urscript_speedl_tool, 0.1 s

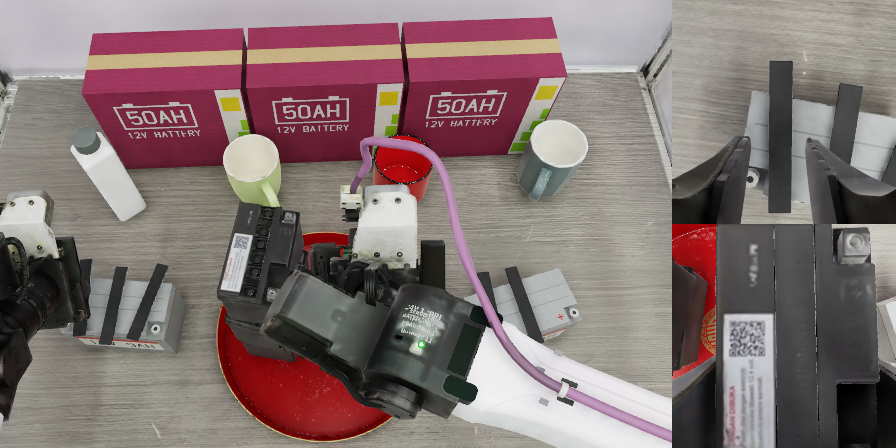R 42 621 232, 7 64 76, 100 -9 -1, 71. L -344 716 277, -8 67 73, 99 1 10, 33. Camera 858, -1 89 45, 100 1 0

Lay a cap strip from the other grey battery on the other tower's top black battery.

speedl(in_tool([0.034, 0.005, -0.013, -0.01, 0.12, 0.08]), a=5) # right
rq_move(94) # right
speedl(in_tool([0.000, 0.000, 0.000, 0.00, 0.00, 0.00]), a=5) # left
rq_move(156) # left
